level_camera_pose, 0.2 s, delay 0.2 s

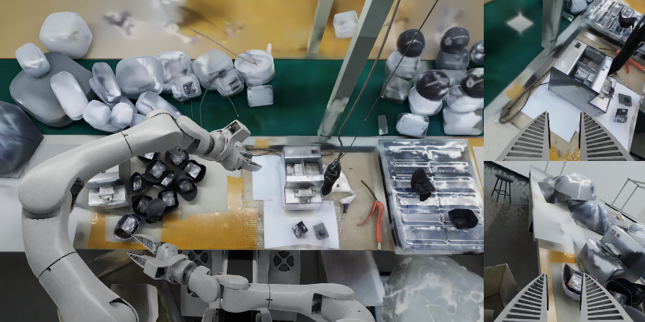R -346 1176 213, -82 39 42, 25 -41 88, 50. L 42 1050 456, 55 82 14, 50 -19 -84, 45. Camera 1263, 0 92 40, 100 0 0
R414794303418539542525459588050 L511763364555582514550481416045

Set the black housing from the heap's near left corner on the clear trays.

R405798307419539544527459587029
